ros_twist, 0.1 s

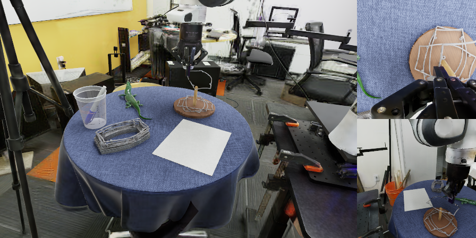R 518 -175 133, 0 0 -100, -97 -24 0, 2. Camera 413 556 378, 15 -84 -52, -98 -21 6

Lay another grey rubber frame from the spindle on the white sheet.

twist: {linear: {x: 0.003, y: 0.004, z: -0.001}, angular: {x: 0.00, y: 0.00, z: 0.00}}
gripper: {position: 0.000}
